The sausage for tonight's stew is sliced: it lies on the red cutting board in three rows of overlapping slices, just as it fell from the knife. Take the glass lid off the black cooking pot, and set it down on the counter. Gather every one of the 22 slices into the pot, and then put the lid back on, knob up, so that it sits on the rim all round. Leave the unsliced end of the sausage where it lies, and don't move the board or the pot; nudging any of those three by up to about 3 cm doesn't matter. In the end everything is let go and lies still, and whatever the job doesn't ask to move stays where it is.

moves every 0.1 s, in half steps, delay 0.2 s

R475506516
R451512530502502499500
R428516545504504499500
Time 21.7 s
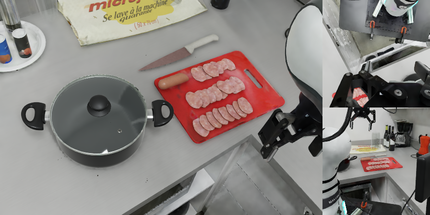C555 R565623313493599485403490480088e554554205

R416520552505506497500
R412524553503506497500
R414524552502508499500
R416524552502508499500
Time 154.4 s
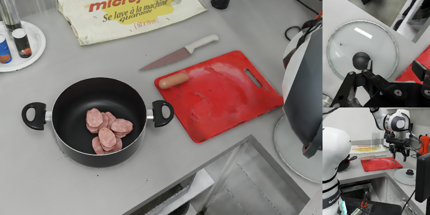C555 R617683373499600501409499542080e561553290

R563514521496484499500
R555514521496486499500
R549512519496488499500
R547512519498490501500
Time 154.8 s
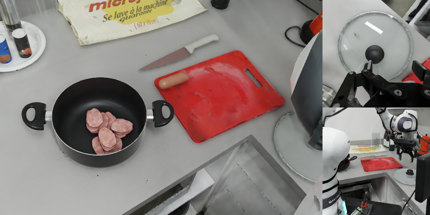C555 R628684372500600501406500533080e564556294

R541512517498492501500
R537510518498492501500
R533510517496494499500
R531510516496494499500
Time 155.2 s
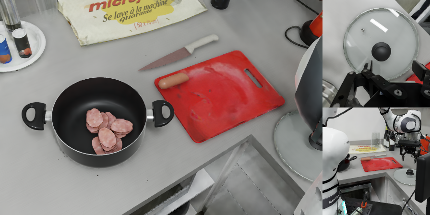C555 R632685373500600501404500528080e566557295

R529510516496494499500
R527510515496494501500
R523510514
R519510515
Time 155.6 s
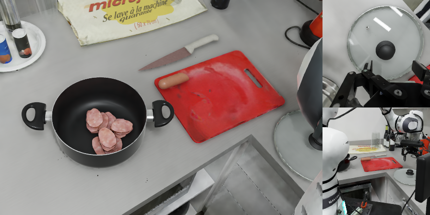C555 R636685373500600501403500525080e568558296

R515510514
R510510515
R509510515
R509508515
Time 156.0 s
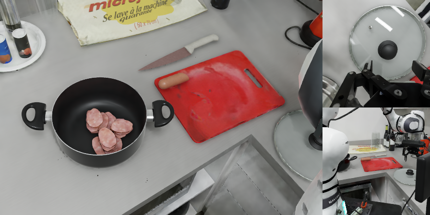C555 R637685373500600501403500524080e568559297

R509508513
R508506508
R505504503
hold
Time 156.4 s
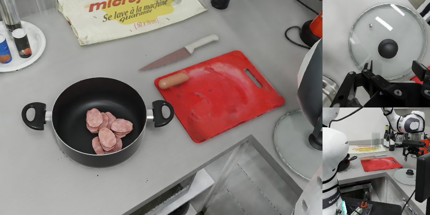C555 R638686374500600500403500524080e569560298

hold
hold
R498498499
R496498499
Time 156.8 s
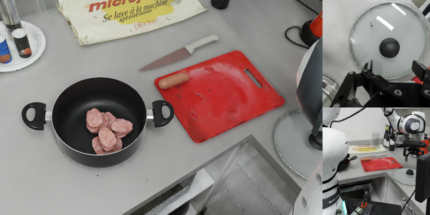C555 R639686375500600499403500524080e570561300

R496498499
R499498498
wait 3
R494526492
R493548488
R491566485
R498556491
R503554495
R506548500503498495500
R508536502503498495500
